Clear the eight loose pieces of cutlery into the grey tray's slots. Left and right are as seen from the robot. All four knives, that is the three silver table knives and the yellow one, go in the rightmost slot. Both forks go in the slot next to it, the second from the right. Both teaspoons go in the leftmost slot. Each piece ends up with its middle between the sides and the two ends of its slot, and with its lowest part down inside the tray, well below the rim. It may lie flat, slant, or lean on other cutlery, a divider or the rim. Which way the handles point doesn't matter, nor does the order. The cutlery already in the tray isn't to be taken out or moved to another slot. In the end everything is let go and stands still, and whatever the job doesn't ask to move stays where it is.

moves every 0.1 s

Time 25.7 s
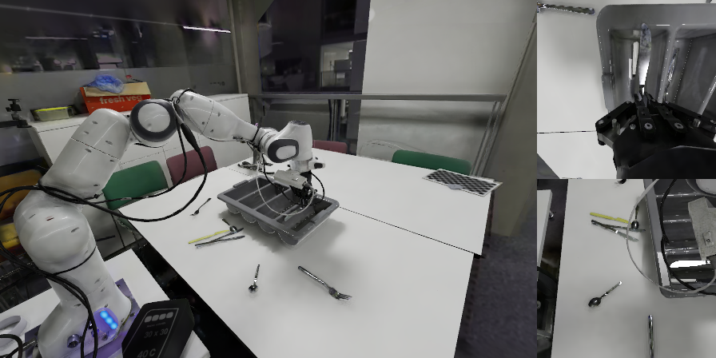C525 R528633455506600507430500571009e420531406

R516553508507499492490
R514549504506498493490
R513542501505498494490
R512532501503498495490
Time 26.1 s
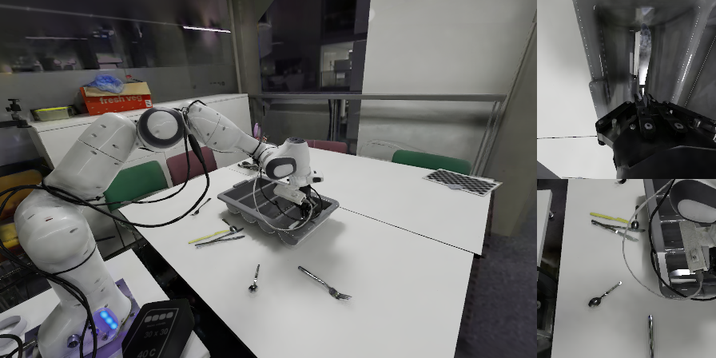C525 R529647456511599511430500571009e422535408

R512525501502498496490
R511519502502498497490
R511517502502498497490
R512513502502498497490
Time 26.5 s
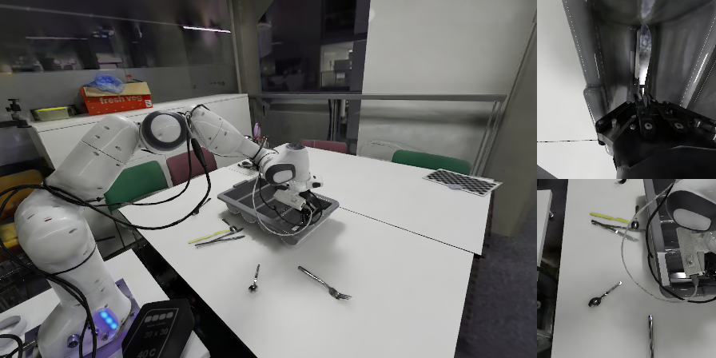C525 R530651456511599511430500571009e423537408

R511510502501498497490
R511509503501498497490
R510508503501498497490
R510508503501498497490
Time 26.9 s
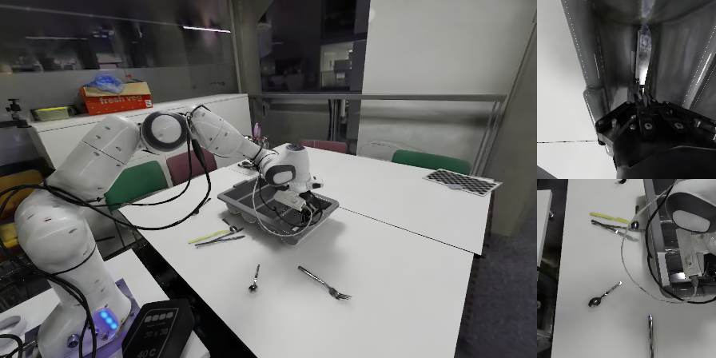C525 R530651456511599511430500572009e423537408

R510508503501498497490
R509507502501498498490
R508505502
R506502502
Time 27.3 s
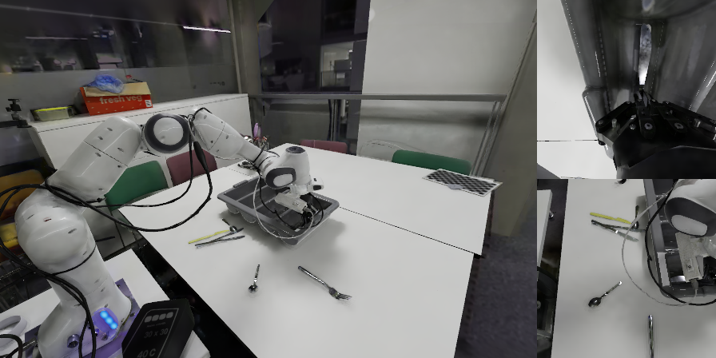C525 R531653456513598512429501570009e423538409

R505500503
R503498502
R501498501
hold
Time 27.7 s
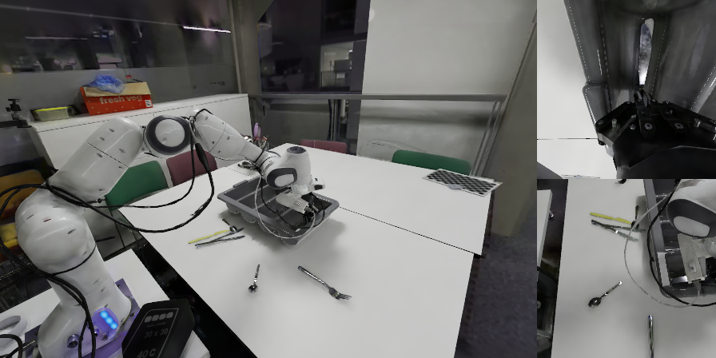C525 R533653457514598513429501570009e424540409

hold
hold
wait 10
R499499499500500501514
R499499499500500500508
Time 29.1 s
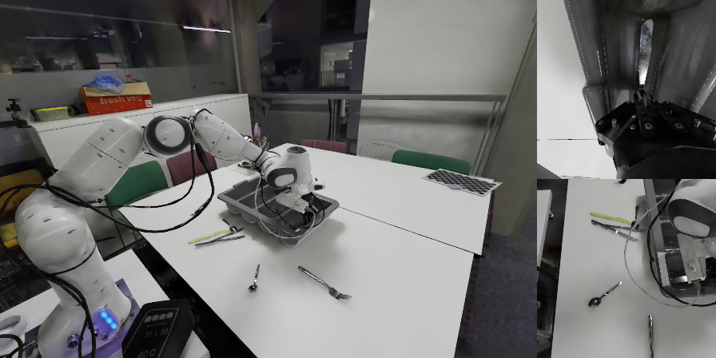C525 R532653457513598513429501570013e424540409

R500499500500500500507
hold
hold
hold
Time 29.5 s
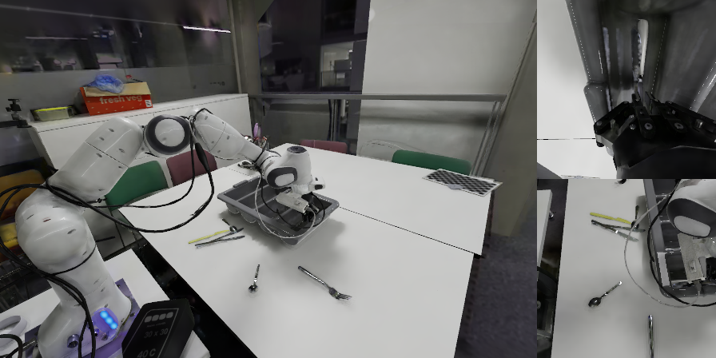C525 R533653457513598513429501570017e424539408

hold
hold
R498490499
R497480497
R486461492
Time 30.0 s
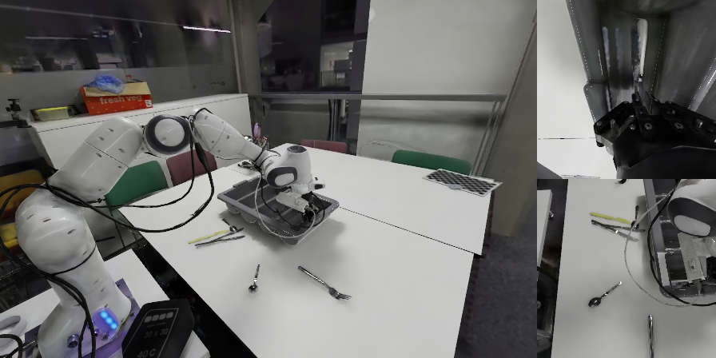C525 R533652457514598513429500570017e423538408

R476445486
R456436478498503502500
R438434472497506503500
R420444469497512505500
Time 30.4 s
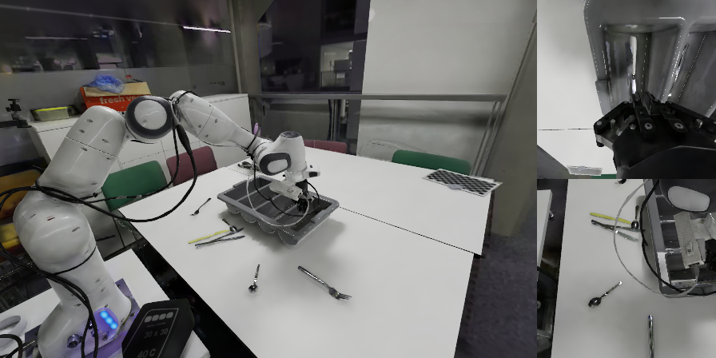C525 R525636454513598513430500572017e415525405

R408455467497516506500
R400472469496519507500
R398483470496521507500
R399496473496523506500
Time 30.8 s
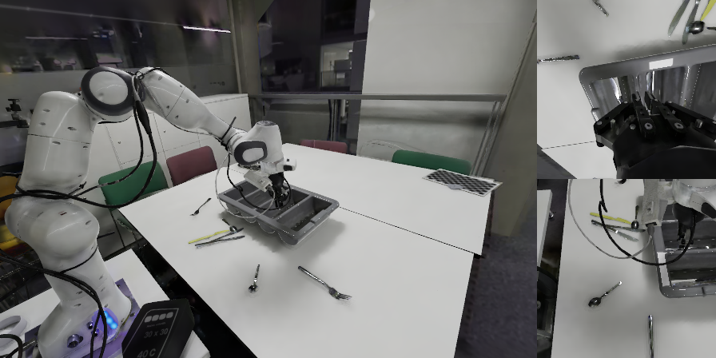C525 R499628449507599507443498582017e400509399

R402504476496523505500
R407513480496523503500
R412519484496522502500
R417527487498520501500
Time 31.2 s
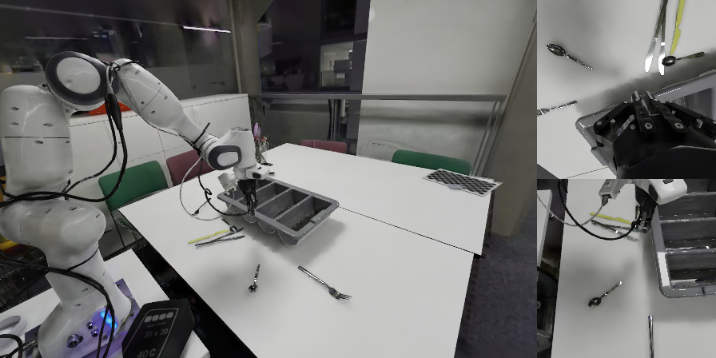C525 R474633446501600501459499591017e390501392

R422533490499518500500
R432537491500513499500
R440539494500509498500
R453536497501506497500
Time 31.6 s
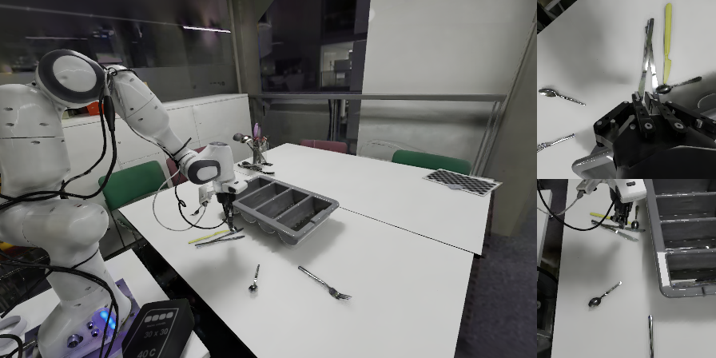C525 R449646443499600498470501595017e385500392

R464534500502505497500
R479530501502504497500
R490527502501504497500
R500519502501503497500
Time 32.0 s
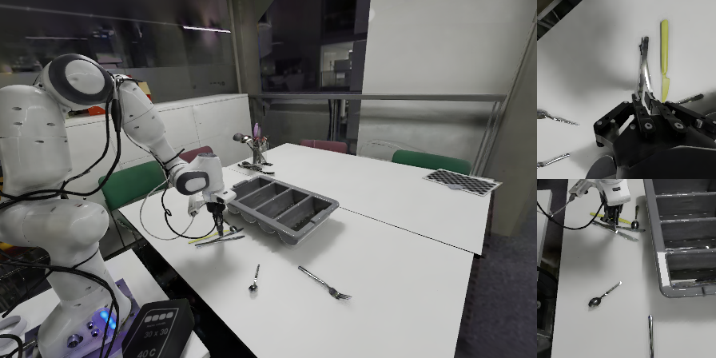C525 R439654444499600499473501596017e384501395

R506511502501502497500
R509505501501501497500
R510501502502501497500
R509499503502501497500
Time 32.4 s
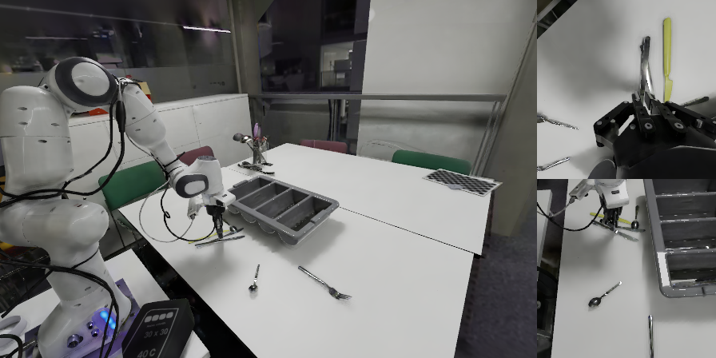C525 R439657443499600498474502596017e384502398

R508499503
R506500502
R504501501
R502501501
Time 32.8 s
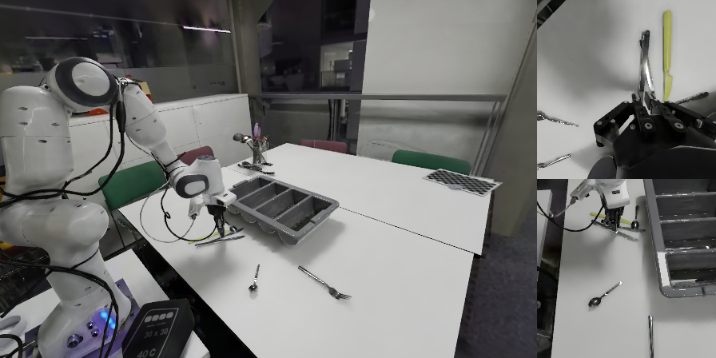C525 R441656444502600500475501597017e384502398

hold
hold
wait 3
R499503501500499501507
R499505501500498501507
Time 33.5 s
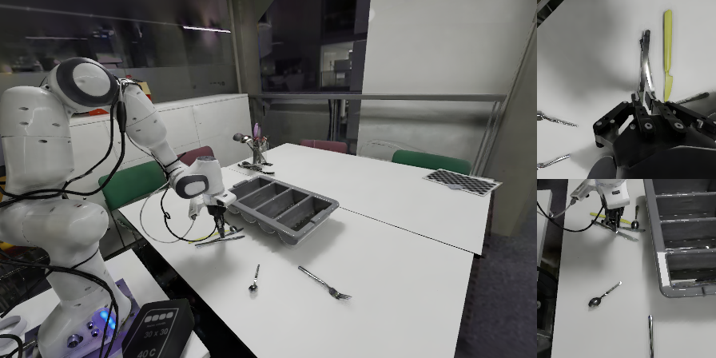C525 R441657444501600500474500597021e384503398

R499506501500498500505
R500507501500497500500
R500509502
R500507502
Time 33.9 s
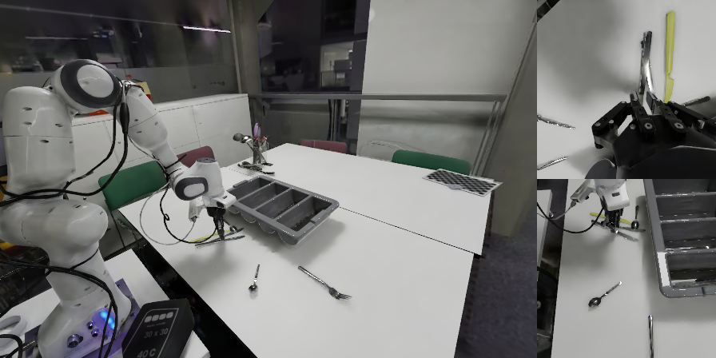C525 R440658444501600500472500596024e385503399

R501508502499497500500
R501508502500497500500
R501507503
R501505502
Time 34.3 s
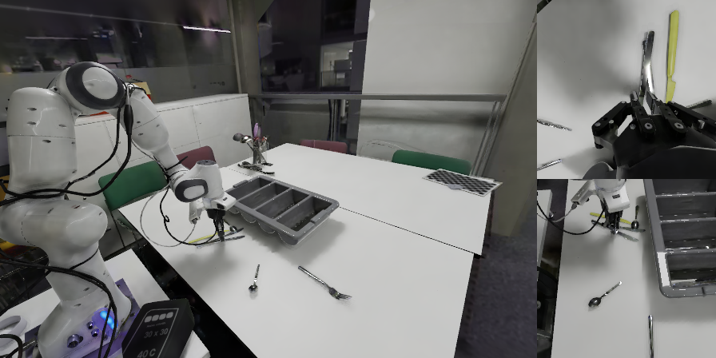C525 R439661444501600500470500595024e386505401

R502503502
R502501502
R502500502
R502499502
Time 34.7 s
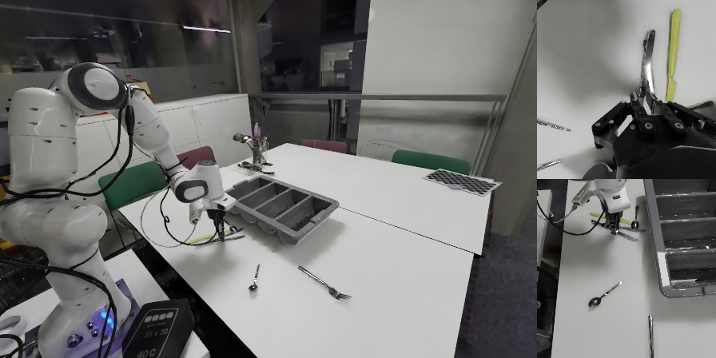C525 R440661444501600500469500595024e386505401

R502500502
hold
hold
hold
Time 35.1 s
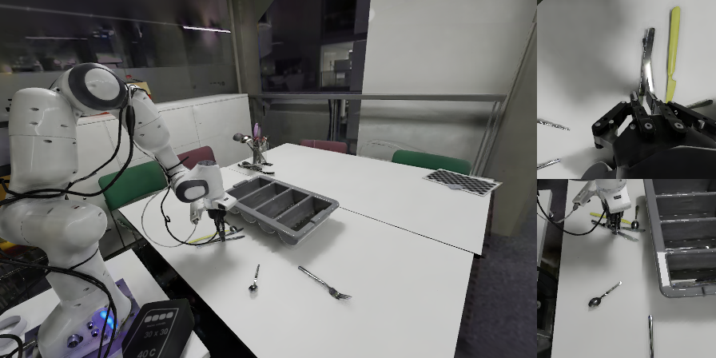C525 R440661445501600500469500595024e386505402

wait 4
R499499499
R499499499499501500500
R499502499
R499505499
R499505499
R499507499
R500509500
